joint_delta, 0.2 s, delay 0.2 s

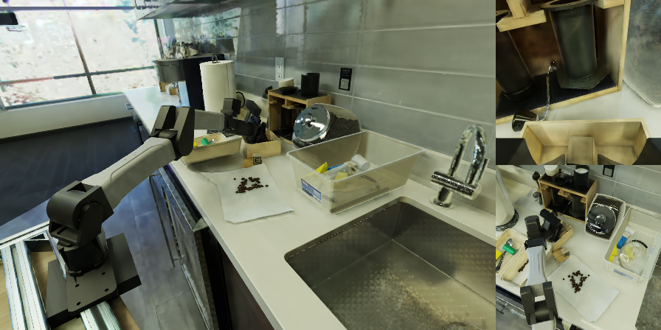R joints 33 175 156 -9 43 29, 644 298 28, 91 -22 -35, -29 -95 -14, 37. Camera 73 -462 418, 47 76 -45, 83 -56 -6

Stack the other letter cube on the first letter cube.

R500495497504499500499
